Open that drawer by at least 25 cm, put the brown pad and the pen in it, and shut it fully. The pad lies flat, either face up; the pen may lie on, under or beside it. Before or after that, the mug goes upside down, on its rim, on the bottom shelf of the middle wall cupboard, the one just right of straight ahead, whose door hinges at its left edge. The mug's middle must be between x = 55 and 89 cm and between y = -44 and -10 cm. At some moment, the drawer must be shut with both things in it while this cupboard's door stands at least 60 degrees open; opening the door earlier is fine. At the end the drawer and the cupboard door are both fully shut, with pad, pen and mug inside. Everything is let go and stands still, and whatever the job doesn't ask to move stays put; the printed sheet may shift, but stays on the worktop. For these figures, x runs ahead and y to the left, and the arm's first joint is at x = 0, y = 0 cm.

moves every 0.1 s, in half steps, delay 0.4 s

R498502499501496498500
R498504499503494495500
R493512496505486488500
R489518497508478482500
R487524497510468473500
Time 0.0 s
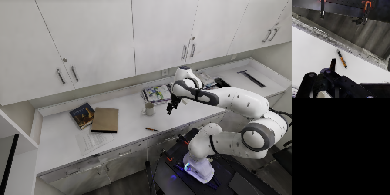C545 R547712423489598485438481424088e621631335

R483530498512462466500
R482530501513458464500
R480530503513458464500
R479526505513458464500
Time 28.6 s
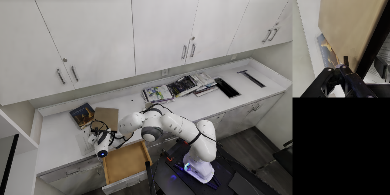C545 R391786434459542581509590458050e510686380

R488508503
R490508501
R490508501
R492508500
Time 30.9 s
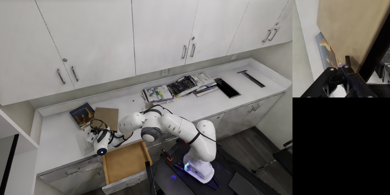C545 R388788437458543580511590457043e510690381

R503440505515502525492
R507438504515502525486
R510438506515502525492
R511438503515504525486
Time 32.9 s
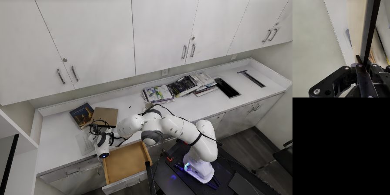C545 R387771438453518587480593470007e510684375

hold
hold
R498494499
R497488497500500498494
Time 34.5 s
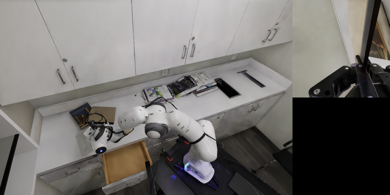C545 R386753433451526583486592463007e515668375

R579476428486486485494
R580472424488484485494
R578470427488484486494
R578468427488484486494
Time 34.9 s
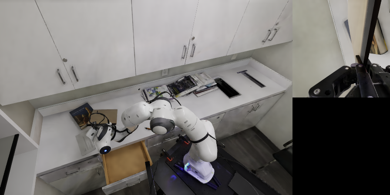C545 R393749424448533579493590457007e521656374

R576466425488484486494
R574466426491484488494
R572466424489486488494
R571466420489486488494
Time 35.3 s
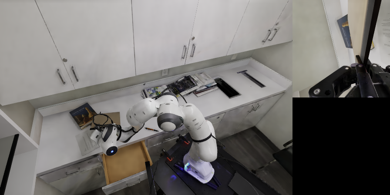C545 R404746412444541572502588452007e530644371

R565468422486488487494
R560468419484490487494
R555468414481492488494
R549470415481494490494
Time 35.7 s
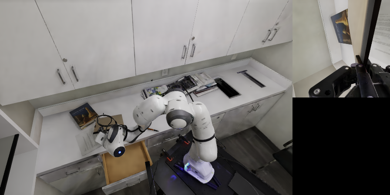C545 R413742401441546566510586449007e539636369

R543470411479496491494
R540472407477496491494
R536472406477496491494
R534474405475496492494
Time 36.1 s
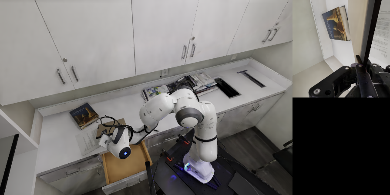C545 R421739391440552561516582445007e547630367

R532476405475498492494
R529478410475498492494
R528488408475498492494
R528496406475496492494
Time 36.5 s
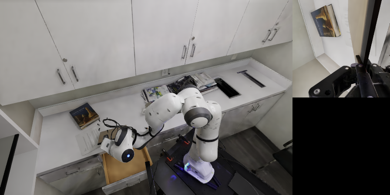C545 R428736377442561554521575437007e555626364

R522500416478496493494
R524516422480496495494
R525530426480498495494
R518526442483498496494
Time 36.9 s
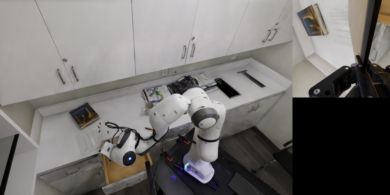C545 R433736364444569546524567430007e559624362

R520540456485500498494
R520554466485500500494
R512546472488500501494
R513558478490500502494
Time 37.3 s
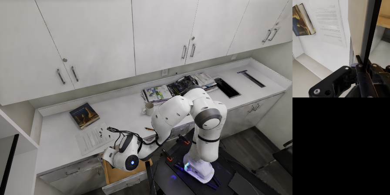C545 R438740353446574540528561426007e561624360

R512566483490500502494
R506556484492500502494
R508564492492500502494
R508568498495500503494
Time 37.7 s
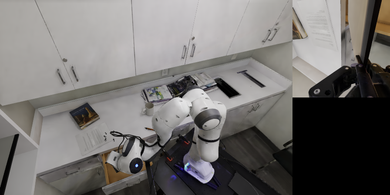C545 R444747350447576538529558424007e560624360

R509574510497498505494
R509578520
R503578528501500504494
R500576533503502505494
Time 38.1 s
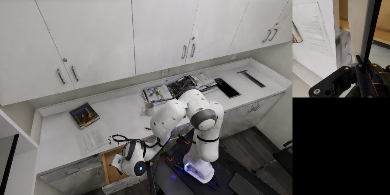C545 R449756350447576538529558424007e556626360

R490576533508502506494
R483578531510502508494
R474578529513500509494
R466578527515500511494
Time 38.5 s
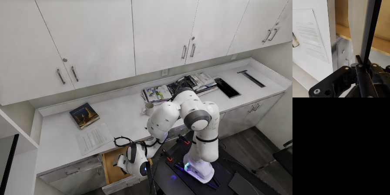C545 R453768355446575538530560426007e550628361

R459580527515500511494
R455582528517500510494
R456582530519500512494
R456582532519498512494
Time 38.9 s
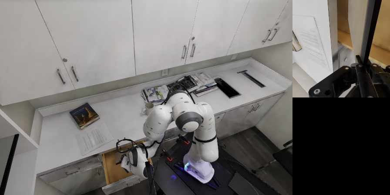C545 R455778362443570544528567431007e542633362

R459580533519498512494
R461578533519500512494
R462574536519500512494
R462572536519500510494
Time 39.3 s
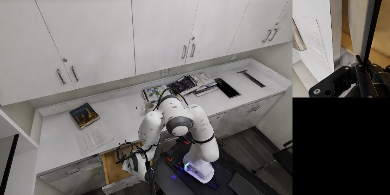C545 R452787367439561550526575439007e533641361

R464570536517500510494
R464568538517500508494
R468564535512502505514
R469562533507504502500
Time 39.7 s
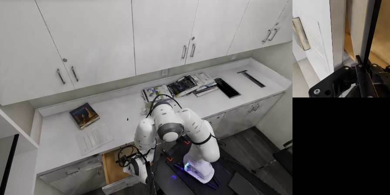C545 R449796373435552556522583449007e524651360

R473558525497508497517
R478556518488510493508
R485556512480512486514
R490558511475514482511
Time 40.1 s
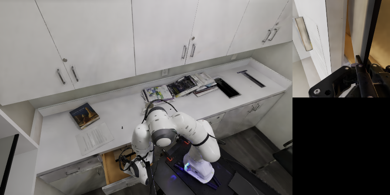C545 R447804379433545560520588457011e518659359

R494558510474516478517
R498560507473518476508
R499562502473518474515
R500564498473518474507
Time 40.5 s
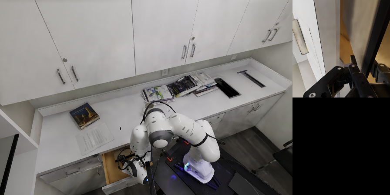C545 R445809380436548559521586453030e516664360

R499566496472516472512
R499568496472516472506
R497570495474516471510
R497572495474516471506
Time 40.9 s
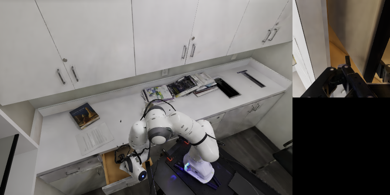C545 R445814382444560557525578442047e516664365

R497570488475516473506
R498566482473514474500
R499556471472510478500
R497544466473508482500
